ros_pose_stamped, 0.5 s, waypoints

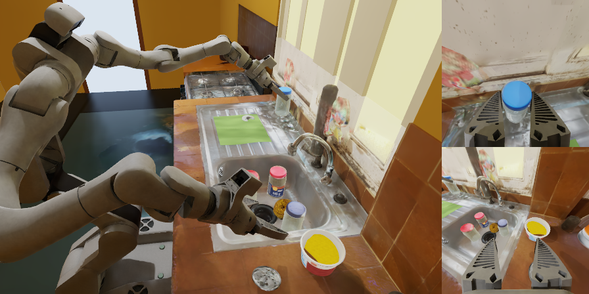R 526 -391 299, 70 29 -66, 38 -93 0, 110. L 830 371 313, 77 -13 -62, -17 -99 0, 82. Camera 335 -846 858, 11 82 -56, 99 -14 0
right_pose: {position: {x: 0.5258, y: -0.3908, z: 0.2993}, orientation: {x: -0.894, y: -0.174, z: -0.406, w: 0.081}}
right_gripper: {position: 0.1097}
left_pose: {position: {x: 0.8298, y: 0.3711, z: 0.3127}, orientation: {x: 0.896, y: -0.079, z: 0.435, w: 0.036}}
left_gripper: {position: 0.0815}

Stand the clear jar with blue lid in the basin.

right_pose: {position: {x: 0.5259, y: -0.3905, z: 0.2993}, orientation: {x: -0.894, y: -0.174, z: -0.405, w: 0.082}}
right_gripper: {position: 0.1107}
left_pose: {position: {x: 0.7625, y: 0.2079, z: 0.3163}, orientation: {x: 0.876, y: -0.183, z: 0.438, w: 0.091}}
left_gripper: {position: 0.0408}
